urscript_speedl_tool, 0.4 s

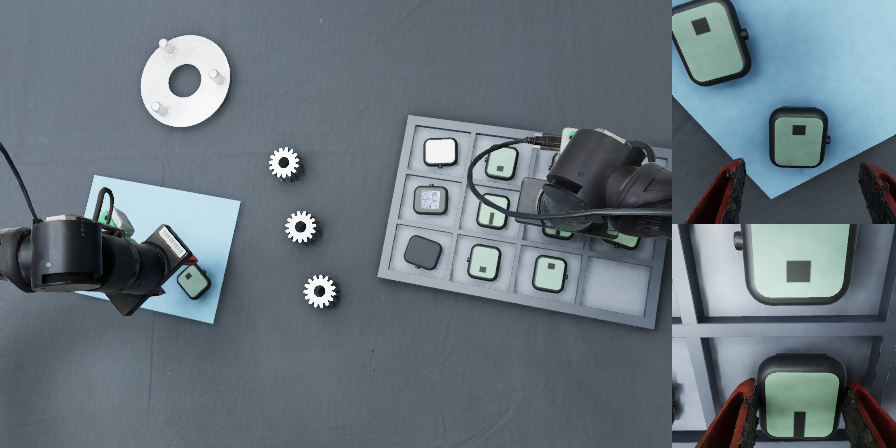R 100 829 125, 1 100 0, 98 -1 -21, 37. L -379 791 65, -1 100 1, 74 0 68, 55. Camera 852, -21 97 15, 98 21 0

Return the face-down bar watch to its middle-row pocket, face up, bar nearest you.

speedl(in_tool([0.004, 0.000, -0.005, 0.01, -0.01, 0.00]), a=5) # right
rq_move(113) # right
speedl(in_tool([0.001, -0.004, 0.084, 0.02, 0.00, 0.01]), a=5) # left
rq_move(106) # left
